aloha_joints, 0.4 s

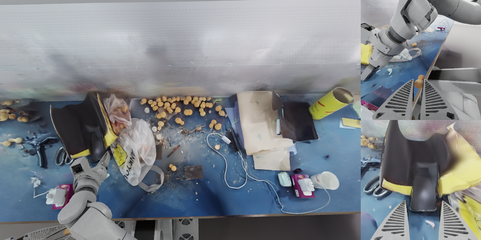R joints -53 10 -48 -76 50 -50 -48, 355 213 24, 66 26 -70, 37 -93 0, 83. L joints 145 58 -46 -122 -38 11 -59, 78 236 121, 33 -75 -57, -91 -40 0, 21. Base. Camera 174 -167 786, 43 -2 -90, -4 -100 0
[2.538, 1.019, -0.802, -2.132, -0.655, 0.194, -1.038, 0.18, -0.918, 0.183, -0.837, -1.331, 0.877, -0.878, -0.846, 0.69, 0.000, 0.000, 0.000]

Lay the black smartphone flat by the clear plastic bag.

[2.538, 1.019, -0.802, -2.132, -0.655, 0.194, -1.038, 0.17, -0.901, 0.193, -0.844, -1.281, 0.865, -0.849, -0.823, 0.59, 0.000, 0.000, 0.000]
